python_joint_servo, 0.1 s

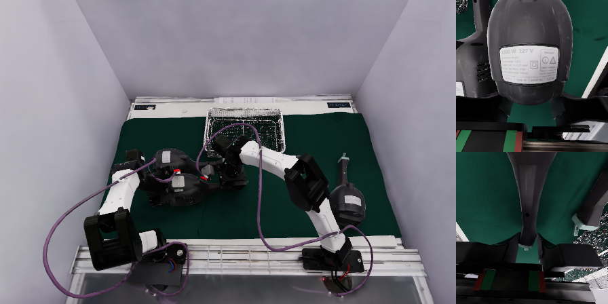R joints 51 127 103 -61 -12 -53, 268 32 41, -10 20 -97, 97 25 -5, 39. L joints 15 71 43 -57 31 94, 210 302 69, 20 -48 -85, -97 -19 -12, 73. Camera -172 13 964, 54 6 -84, 5 -100 -4
right.servo_j([0.886, 2.208, 1.804, -1.068, -0.207, -0.927])
right.gripper.move(0.039)
left.servo_j([0.265, 1.236, 0.746, -1.000, 0.543, 1.643])
left.gripper.move(0.073)

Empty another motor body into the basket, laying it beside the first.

right.servo_j([0.866, 2.295, 1.856, -1.059, -0.265, -1.047])
right.gripper.move(0.000)
left.servo_j([0.302, 1.275, 0.695, -1.018, 0.542, 1.492])
left.gripper.move(0.032)
